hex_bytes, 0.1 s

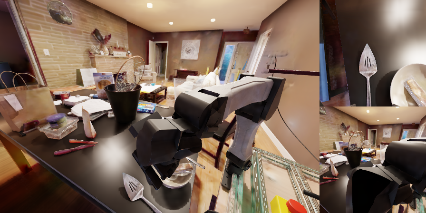R 6 320 221, -46 81 37, 61 -1 79, 59. Camera 486, 2 40 91, 100 -4 0

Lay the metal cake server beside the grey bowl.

8008008008008008002F8
